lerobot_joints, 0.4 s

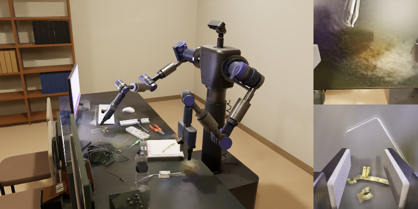R joints 154 -85 -116 -45 1 80 50, 764 -208 67, 55 -21 -81, -35 -94 0, 32. L joints 58 82 -92 -109 -12 139 -18, 421 474 115, 2 0 -100, -1 -100 0, 90. Camera 1028 1676 890, -32 -88 -34, -94 34 0
{"right_j1.pos": 154.1, "right_j2.pos": -84.5, "right_j3.pos": -116.2, "right_j4.pos": -45.2, "right_j5.pos": 1.0, "right_j6.pos": 80.4, "right_j7.pos": 49.9, "right_grip.pos": 35, "left_j1.pos": 57.8, "left_j2.pos": 81.7, "left_j3.pos": -92.1, "left_j4.pos": -108.6, "left_j5.pos": -12.2, "left_j6.pos": 139.0, "left_j7.pos": -18.4, "left_grip.pos": 100}

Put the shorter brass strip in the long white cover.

{"right_j1.pos": 153.7, "right_j2.pos": -84.7, "right_j3.pos": -116.6, "right_j4.pos": -42.4, "right_j5.pos": 0.7, "right_j6.pos": 77.4, "right_j7.pos": 50.9, "right_grip.pos": 34, "left_j1.pos": 57.8, "left_j2.pos": 81.7, "left_j3.pos": -92.1, "left_j4.pos": -108.6, "left_j5.pos": -12.2, "left_j6.pos": 139.0, "left_j7.pos": -18.4, "left_grip.pos": 99}
